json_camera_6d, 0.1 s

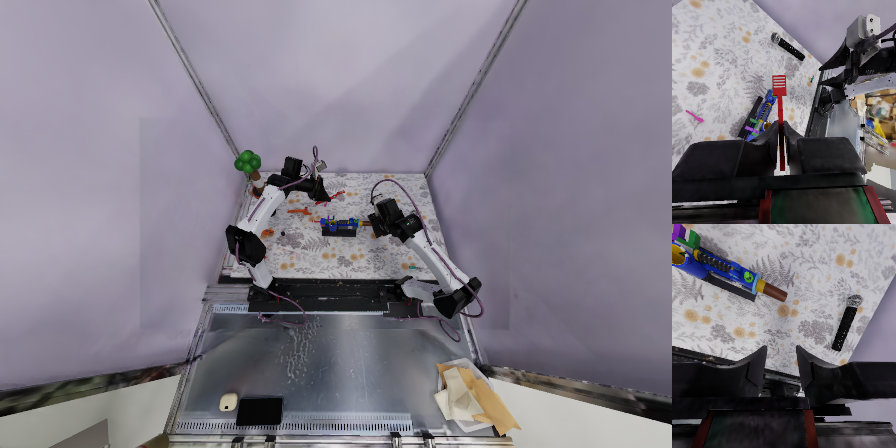R 198 17 861, -10 -12 99, 92 -38 4, 50. L -34 -115 857, 89 9 44, 35 46 -81, 7. Camera 972, 0 -50 -87
{"right": {"position": [0.198, 0.017, 0.861], "rotation": [-0.369, -0.918, -0.149, 0.925, -0.378, 0.042], "gripper": 0.050}, "left": {"position": [-0.034, -0.115, 0.857], "rotation": [0.280, -0.881, -0.380, 0.351, 0.463, -0.814], "gripper": 0.007}}

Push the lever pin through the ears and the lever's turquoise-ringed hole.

{"right": {"position": [0.211, 0.028, 0.866], "rotation": [-0.279, -0.956, -0.090, 0.960, -0.280, 0.000], "gripper": 0.050}, "left": {"position": [-0.034, -0.115, 0.857], "rotation": [0.280, -0.881, -0.380, 0.353, 0.463, -0.813], "gripper": 0.000}}
